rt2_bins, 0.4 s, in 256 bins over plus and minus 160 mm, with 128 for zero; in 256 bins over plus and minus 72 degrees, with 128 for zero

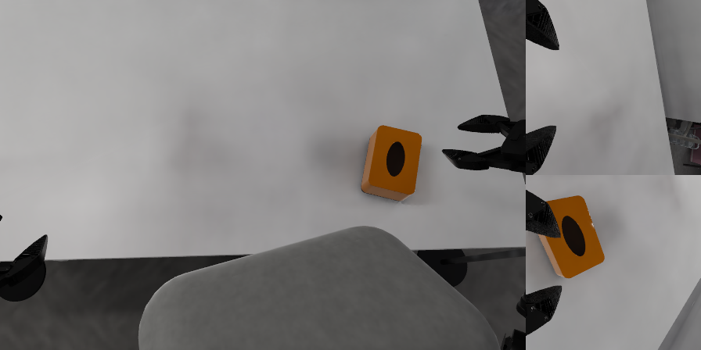R 426 -396 191, 43 48 -76, 78 -62 4, 64. L 261 444 240, 74 -32 -59, -39 -92 0, 92. Camera 145 15 885, 29 -1 -96, -3 -100 0

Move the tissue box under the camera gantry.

0 158 150 93 115 142 159 81 128 128 128 128 128 128 0
